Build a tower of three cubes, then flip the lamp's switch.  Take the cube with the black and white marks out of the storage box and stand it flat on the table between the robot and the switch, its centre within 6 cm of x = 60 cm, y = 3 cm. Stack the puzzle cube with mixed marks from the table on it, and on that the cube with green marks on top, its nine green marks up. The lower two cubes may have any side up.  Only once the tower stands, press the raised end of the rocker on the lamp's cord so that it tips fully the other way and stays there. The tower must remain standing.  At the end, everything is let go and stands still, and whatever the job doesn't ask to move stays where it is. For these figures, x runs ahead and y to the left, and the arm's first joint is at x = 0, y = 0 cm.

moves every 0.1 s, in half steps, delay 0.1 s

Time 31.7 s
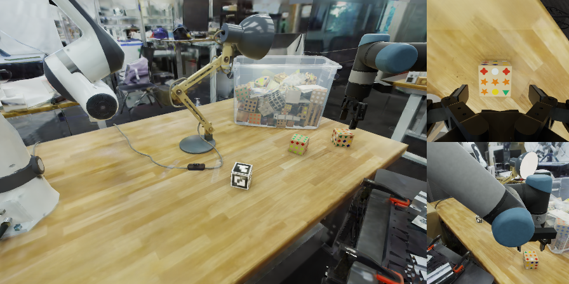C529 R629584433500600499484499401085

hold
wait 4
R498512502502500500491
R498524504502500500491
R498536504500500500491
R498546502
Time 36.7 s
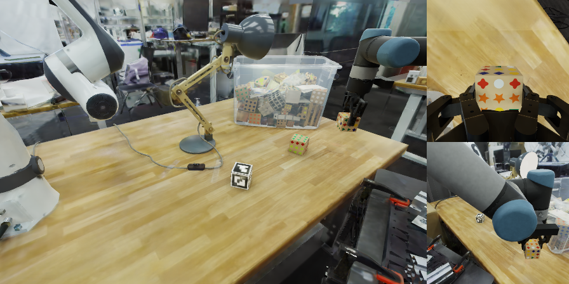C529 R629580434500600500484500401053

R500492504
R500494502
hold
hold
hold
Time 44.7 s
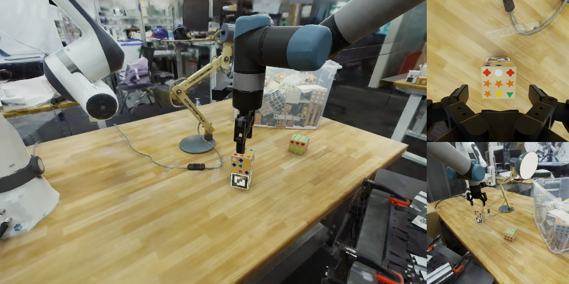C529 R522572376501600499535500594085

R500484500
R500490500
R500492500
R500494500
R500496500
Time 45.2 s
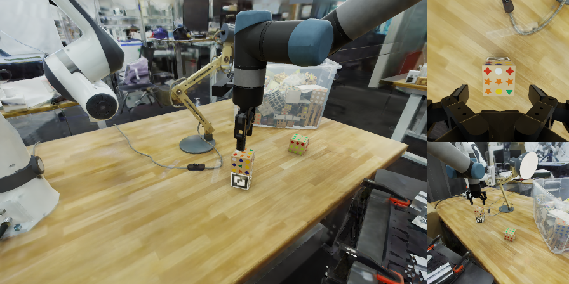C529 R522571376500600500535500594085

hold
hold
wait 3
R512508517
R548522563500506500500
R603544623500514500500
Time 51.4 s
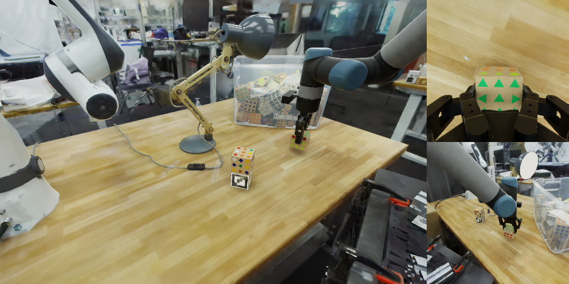C529 R581593422501600499556500583052

R500492504
R500494502
hold
hold
hold
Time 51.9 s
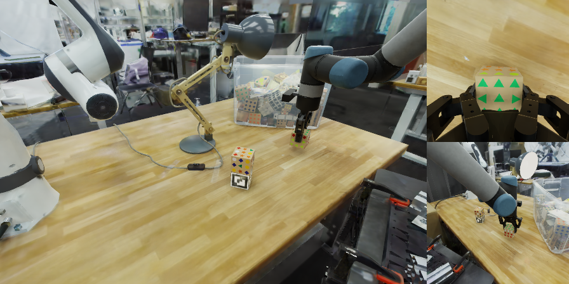C529 R581592422501600500556500583052

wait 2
R481494492
R432474468498494500490
R365442429498486500490
R297406381500478500490
R322416392500480502490
R291394351500476502490
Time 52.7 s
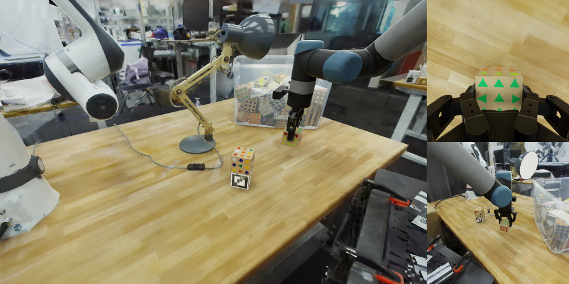C529 R565584414501600500551500586052

R345420381500482502490
R324402341500478500490
R319390314500476500490
R357410344500480500490
R368410336500480500490
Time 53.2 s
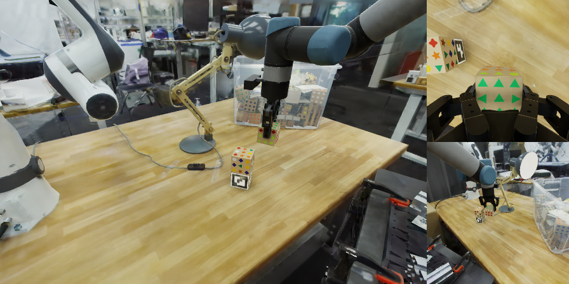C529 R538570391500600500540500591052

R402430364500484500490
R432450401500488500490
R458468436500492500490
R476482465
R488490483
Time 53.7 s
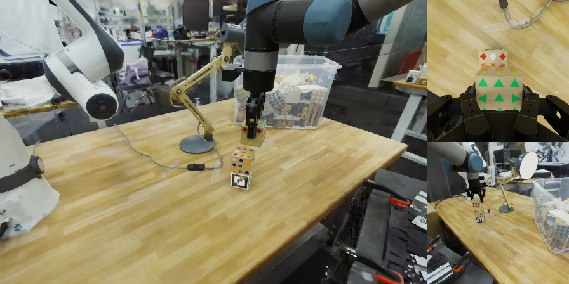C529 R527562376500600500534500594052

R493494491
R496496496
R498498498
hold
hold
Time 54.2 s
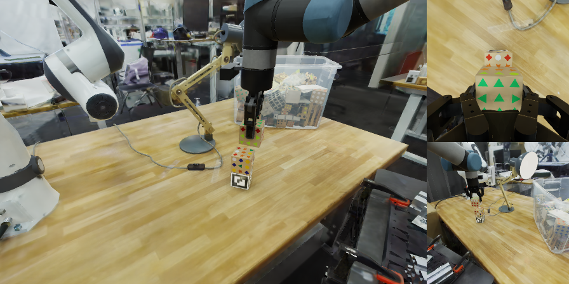C529 R526561375500600500533500594052

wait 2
R494512503
R490522503
R485532506
R481540506
R479546507
R479548509
R481544506
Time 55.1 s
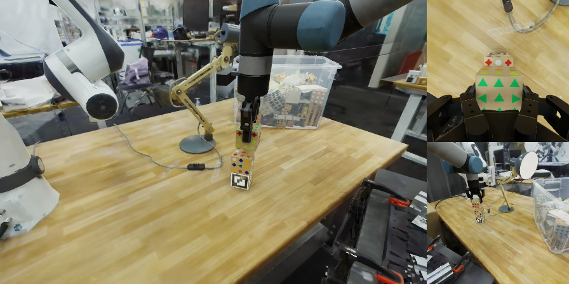C529 R523566375500600500534500594052

R487538506
R490532503
R494526503
R498520500
R500516500
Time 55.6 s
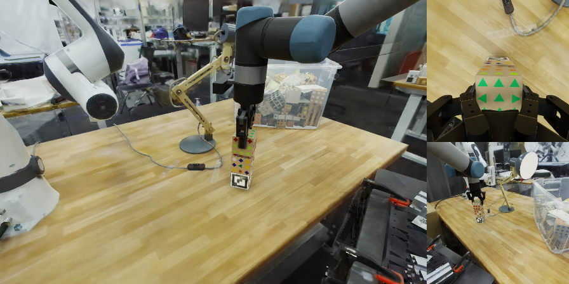C529 R522570376500600500534500594052

R500514500
R502512498500502500533
R502510498500502498533
R502506498500502498533
R502502498500500498533
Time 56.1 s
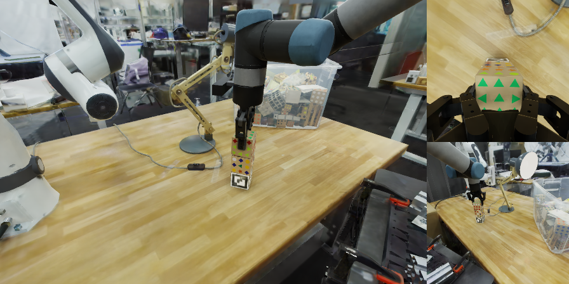C529 R521571376500600500534500594057

R502488498500500500528
R502476498500500500512
R502464500
R500454500
R500456502
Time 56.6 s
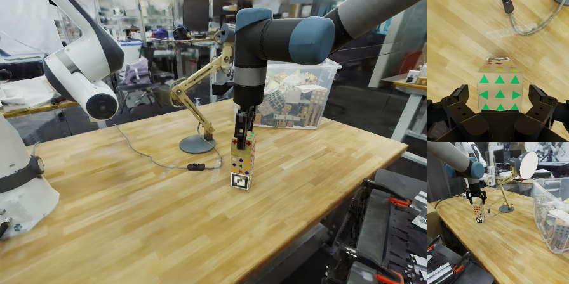C529 R522569376500600500534500594085

R498452502
R498450502
R498446502
R498444502
R498450502
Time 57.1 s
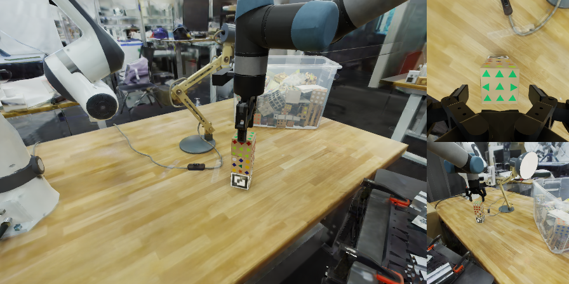C529 R522563376500600500534500594085

R498458502
R498468502
R498476502
R498482502
R498486502
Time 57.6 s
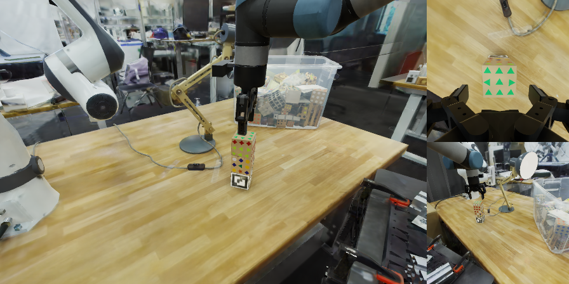C529 R522559376500600500534500594085

R498488502
R498492502
R500496502
hold
hold
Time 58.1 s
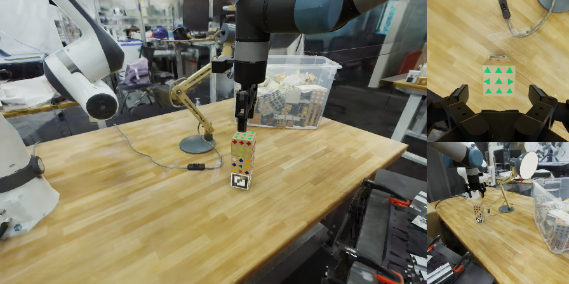C529 R522557376500600500534500594085

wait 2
R489508507498498500500
R457522525498490500500
R413546548500480500500
R365578570500470498500
R327610585500462498500
R305638587500456498500
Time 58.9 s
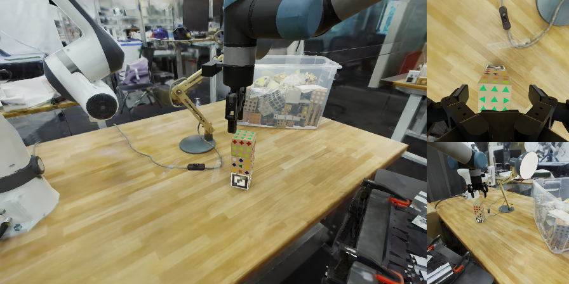C529 R510563383500600500526500597085

R345618566500466500500
R353628555500466500500
R372624543500470500500
R395608530500474500500
R426580519500482498500
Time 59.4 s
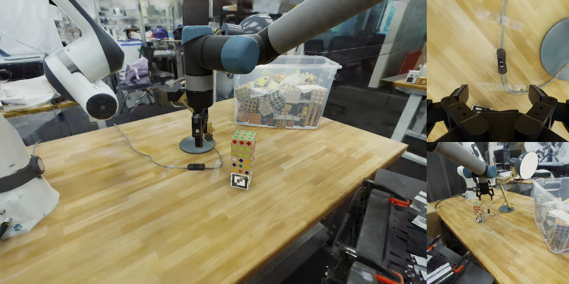C529 R487581393500600500508500600085

R453554510500488498500
R474532503500494498500
R488520499
R494514499
R498510498
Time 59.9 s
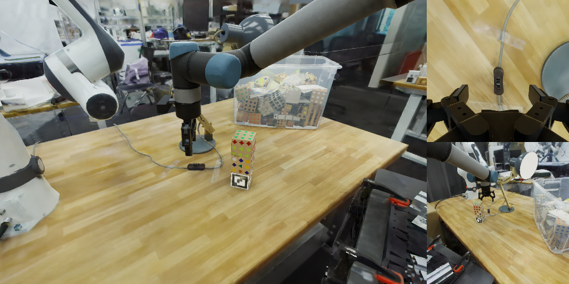C529 R481586394500600500503500600085

R500508498
R500506498
hold
hold
hold
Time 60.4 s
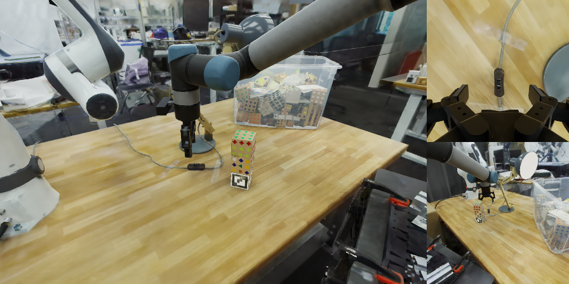C529 R481588394501600500503500600085

hold
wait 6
R500506502500496502460
R498514502500492502460
R498522502500492502460
R498528502500494500490
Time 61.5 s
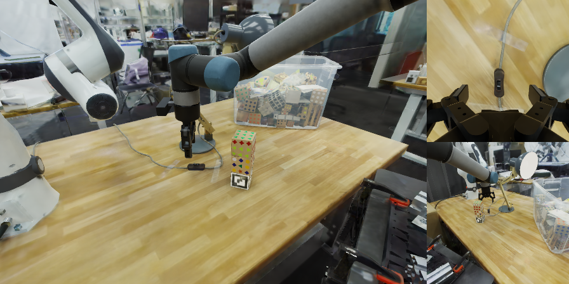C529 R481588394500600500501500600071

R500536502498496500460
R500538500498498500460
R502540500498498500460
R502540500500500500460
R502538500500500498467
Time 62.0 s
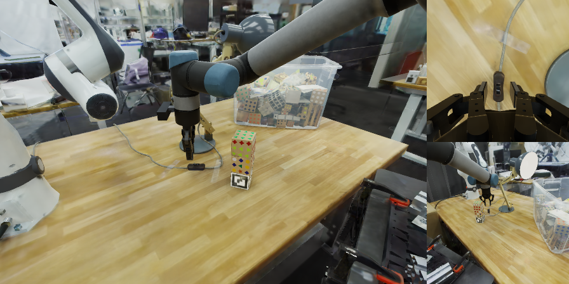C529 R481592394500600500499500600019

R502534500500500498481
R502530500500500498493
R502526500500500500495
R502522500
R502522500
